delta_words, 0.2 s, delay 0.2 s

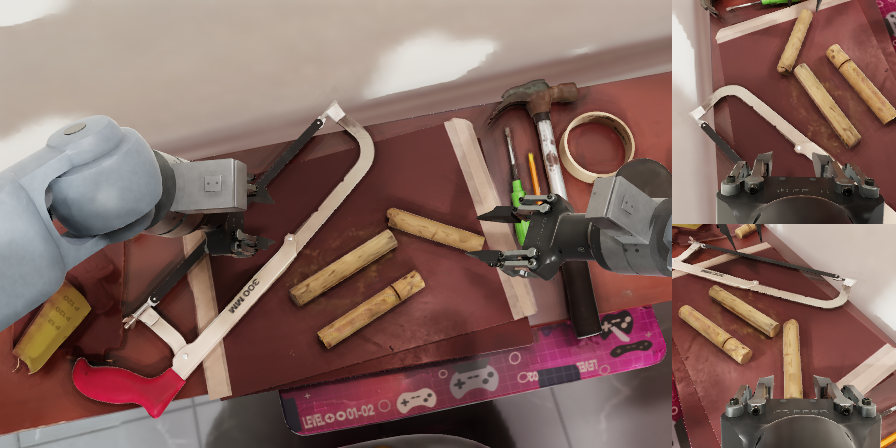R 168 947 266, -61 76 22, 33 0 94, 43. L -77 915 275, 39 91 15, 2 16 -99, 44. Camera 1002, 0 96 29, 100 0 0

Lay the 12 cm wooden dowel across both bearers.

R left 12 down 7 away 5 tipright 1 open 1 L left 57 up 4 away 18 tipaway 2 cw 14 tipleft 9 open 1
